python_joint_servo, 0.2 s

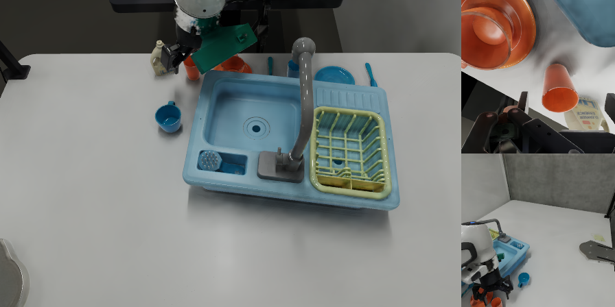R joints 28 38 -28 -147 24 166 121, 342 -111 56, -23 -20 -95, 62 -79 1, 86. Camera 867 -19 590, -46 0 -89, 1 100 0
arm.servo_j([0.486, 0.667, -0.493, -2.564, 0.426, 2.889, 2.114])
arm.gripper.move(0.086)

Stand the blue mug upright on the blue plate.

arm.servo_j([0.583, 0.463, -0.586, -2.715, 0.272, 2.912, 1.903])
